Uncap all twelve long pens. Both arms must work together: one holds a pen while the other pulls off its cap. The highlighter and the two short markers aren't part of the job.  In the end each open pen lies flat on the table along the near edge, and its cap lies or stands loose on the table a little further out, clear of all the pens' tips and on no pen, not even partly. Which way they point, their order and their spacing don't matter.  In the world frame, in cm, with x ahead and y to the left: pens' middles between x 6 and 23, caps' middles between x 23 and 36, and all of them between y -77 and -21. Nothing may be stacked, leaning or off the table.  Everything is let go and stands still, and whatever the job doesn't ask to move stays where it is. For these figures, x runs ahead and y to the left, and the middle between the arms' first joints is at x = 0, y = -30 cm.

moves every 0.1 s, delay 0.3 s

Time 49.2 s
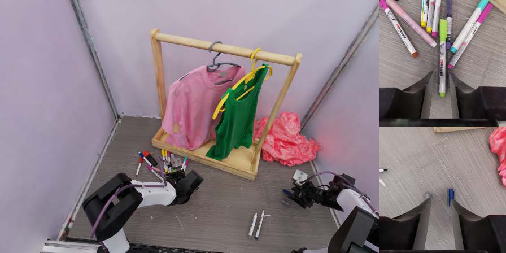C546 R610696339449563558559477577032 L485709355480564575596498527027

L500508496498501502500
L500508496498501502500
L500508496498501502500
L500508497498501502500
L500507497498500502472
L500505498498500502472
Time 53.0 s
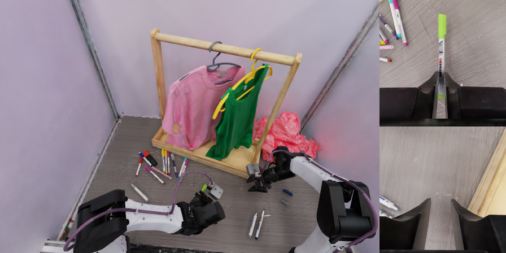C546 R564696345423564501492490599032 L508700329519564574577537449009

R472502477493485498500 L521484483506517498491
R473502477493485498500 L519485482506516498491
R481501480495489498500 L516485489505512496491
R486501480495491498500 L515484491505510495491
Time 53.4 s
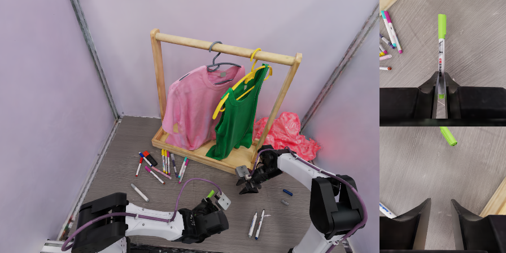C546 R553696342425564486476493597032 L513699324528563573566543438009

R490501482495493498500 L515483492505509494491
R490501483496492498500 L515483491505509494491
R489501483496492498500 L514483491504508493491
R492501484496493498500 L513483494504506493491
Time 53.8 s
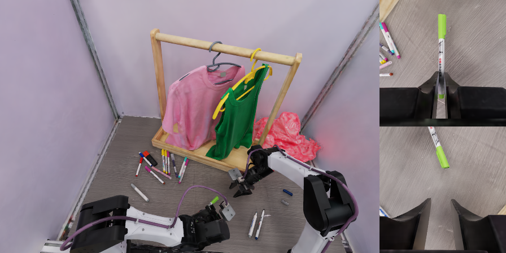C546 R546696338427564476466496594032 L514700319533562571555548432009

R494501486496494497500 L513483495504505493491
R494501486496495497500 L513482495503505492491
R494501486496495497500 L512483495503505492491
R495501486496495498500 L511484495503504493491
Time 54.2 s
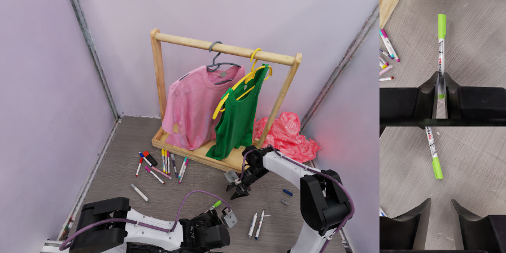C546 R542696335429564471459497591032 L516700317537562570549551429009

R498501488496496498500 L510483497503503492491
R500501490496497498500 L511482498502502492491
R502501491496498498500 L510483500502501491491
R502501491497498498500 L509483500502501491491
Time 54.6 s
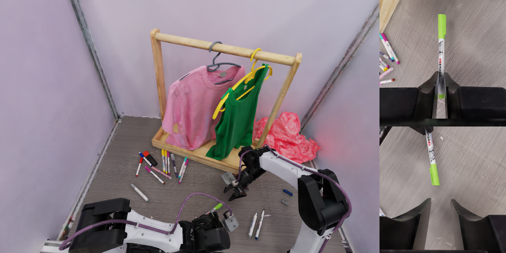C546 R540696334431564467456498590032 L517700315539561569545553428009

R502501491497498498500 L509483500502501491491
R502501491497499498500 L509483500502501491491
R501501492497499498500 L509484500502500492491
R501501494 L507487501501500494491
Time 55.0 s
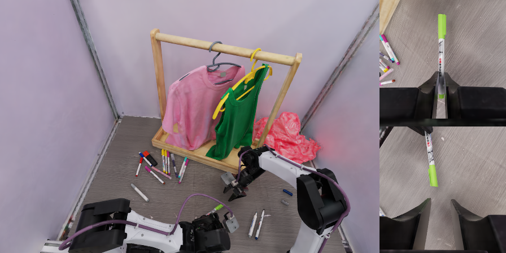C546 R540696334431564466455498589032 L517700315540561569544553428009

R501501496 L504494501501500497491
R501500498 L501498501
hold
hold
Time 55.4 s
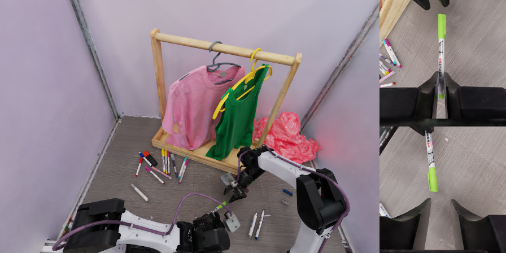C546 R540696332432564464454501589032 L519696315544557569547551428009

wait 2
R493500493500497500500
R487500486500494500500
R482500481500491501500
R481500479500490501500
R486500484500493500500
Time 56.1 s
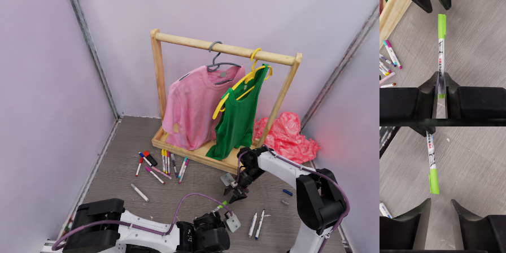C546 R539696331433564463453502588032 L519696315545556569548551428009

R490500488500495500500
R496500493500497500468
R499500497500499500468
R501500498500500500480
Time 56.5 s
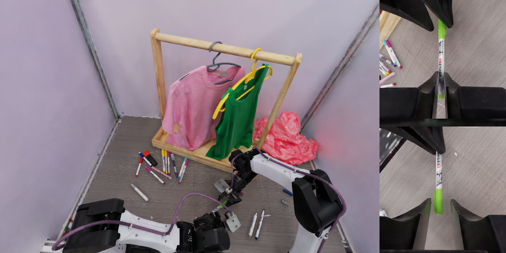C546 R533696325437564456444502583032 L519696315545556569548551428009

R500500499500500501487
R500500499500500501487
R500500499500500501487
R506503503502500499490 L496504498499500502491
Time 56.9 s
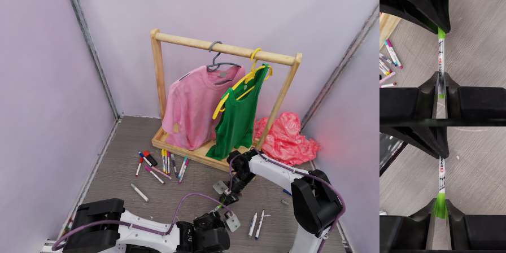C546 R532696324438564455443502582013 L519696315544556570548551429009

R511505507503501496490 L491508497499500504491
R518508512505501494490 L485512496499500507491
R523510515507501491490 L479515495499501510491
R530510520508501488490 L474516494499501512491
R536510524509502486490 L468517493499501515491
R541507527506502490490 L470512489499501511491
R545504530504501494490 L471509487499500508491
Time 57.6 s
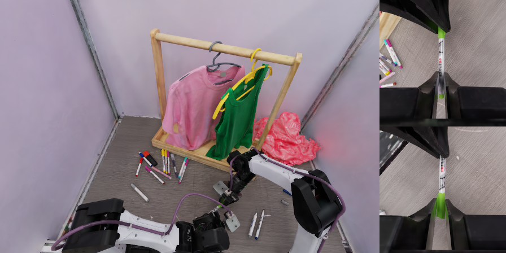C546 R532696324438564455442501581013 L519696315545556570548551428009

R544501522500508498490 L492501491497496501491
R539501511497513501490 L517492496495493493491
R540500508498520501490 L532492499493490490491
R541499508499523502490 L543493499491488488491
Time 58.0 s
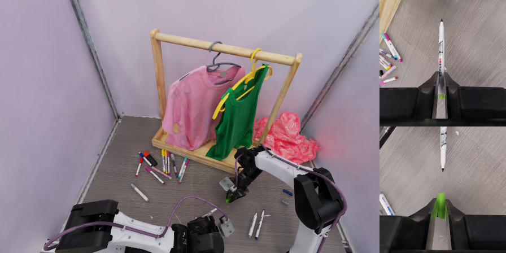C546 R543698332441570461446501584014 L512698312542560568542553426009

R538494515503526504490 L546497498490487488491
R536491519506527504490 L544502498489487488491
R534492520506528505490 L543504498488487488491
R534494520505528505490 L543504498487487487491
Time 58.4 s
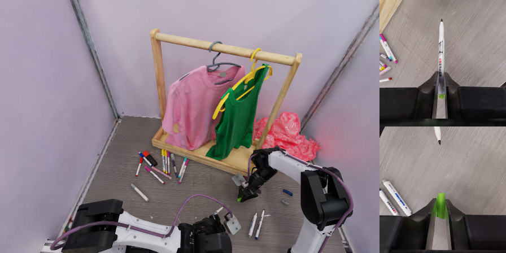C546 R556701333435569468462507592014 L520696311542561568550546427009

R534495521505528505490 L544505497487487487491
R535496521506529505490 L544505497488487486491
R535496521506529505490 L543506497488487486491
R536495522507529504490 L542508497489487486491
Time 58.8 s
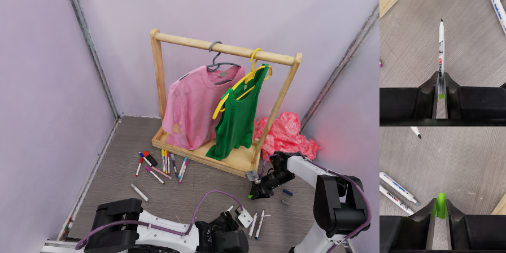C546 R569701336429569488488504599014 L532696311541562567562534430009

R537495524508528504490 L543508498489487486491
R537496523508528504490 L544508498489487486491
R538498523508528503490 L544510498490487486491
R539499523508529503490 L543511499490486485491
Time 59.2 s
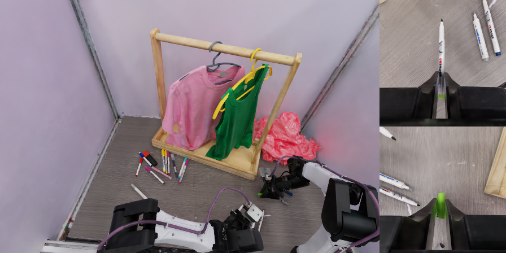C546 R581703340428568510516502599014 L544697310541562566573520435009

R537502524508528502490 L537515499491487486491
R533503523509526502490 L531517499492488488491
R525501521509521502490 L524515500494490490491
R516502517506514502490 L517516500496493493491
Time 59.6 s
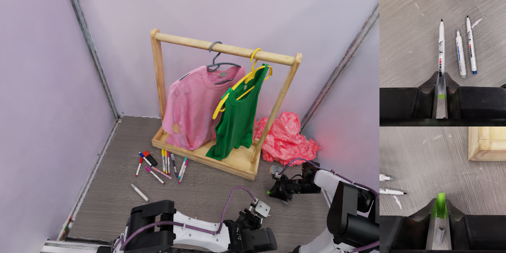C546 R593706342433568530542501591014 L555699309542562566582506442009

R509501514504508502490 L512515501497495496491
R504502511503504503490 L510515501498497498491
R502503507502503503490 L509513501499497498491
R502503507501502503490 L508512501499498499491
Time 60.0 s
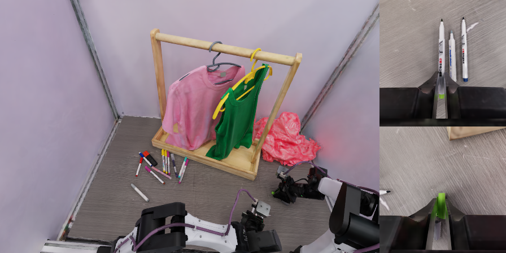C546 R599710344439567543558501581014 L559704309541563566586499448009

R502501508502502503490 L508510501
R503500509502502503490 L507510501499498499491
R504499510503502502490 L505512501
R505499511502502502490 L504514501499498500491
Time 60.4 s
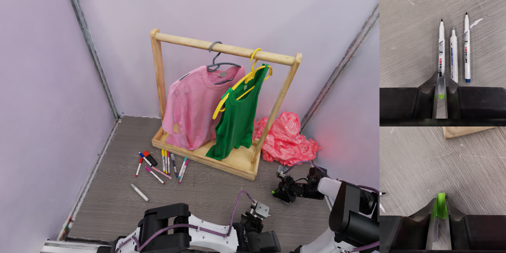C546 R599711345439567543559502581014 L559707309539564566586500449009

R505499511502502502490 L504513501
R505499510502502501490 L504512501
R505499508 L504511501
R505499508 L504510501
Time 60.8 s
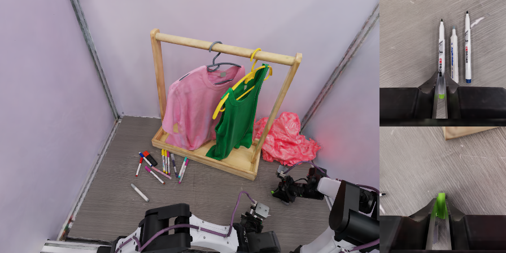C546 R599712345438566543559503581014 L559708309539565566586500449009

R505499508 L504510501
R505499507 L504510501
R505499506 L503509501
R504500504 L503504501
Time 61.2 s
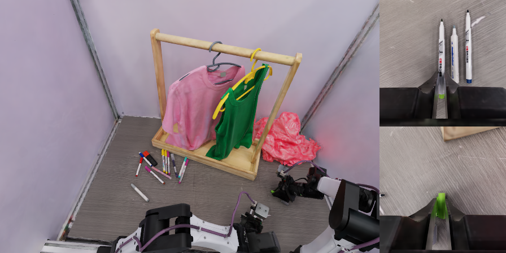C546 R599711346438565543560503580014 L559709309538565566586501449009

R503500503 L504498502
R502500502 L503497502
L503497501
L503497501
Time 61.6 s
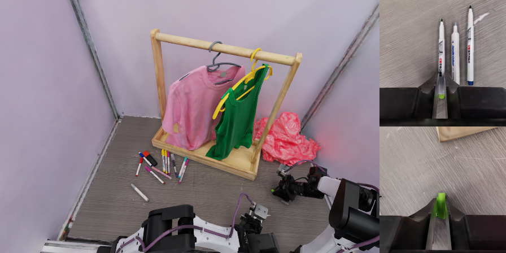C546 R600711347438564545561503580014 L559712308537565566587500450009

L502498500
L501498500
hold
hold
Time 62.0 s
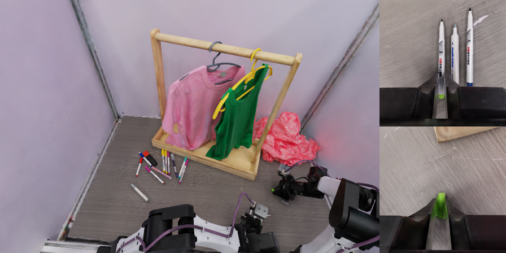C546 R600711348438564546561502580014 L560711309538565566587500451009

R501500499500500500514 L500499500500500501514
R501500499500500500511 L500499500500500501508
R501500499500500500510 L500499500500500501507
R500500499 L497502499
L496504499
